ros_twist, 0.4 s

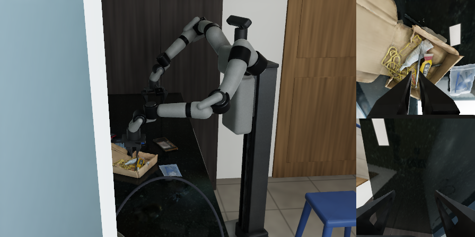R 291 -381 128, -3 0 -100, 100 0 -3, 90. L 538 89 57, -3 -13 -99, -96 29 -1, 16. Camera 935 1691 827, -33 -88 -34, -94 35 0

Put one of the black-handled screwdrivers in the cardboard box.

right_twist: {linear: {x: 0.000, y: 0.000, z: 0.000}, angular: {x: 0.00, y: 0.00, z: 0.00}}
right_gripper: {position: 0.089}
left_twist: {linear: {x: -0.042, y: -0.167, z: 0.025}, angular: {x: -0.08, y: -0.03, z: 0.99}}
left_gripper: {position: 0.019}
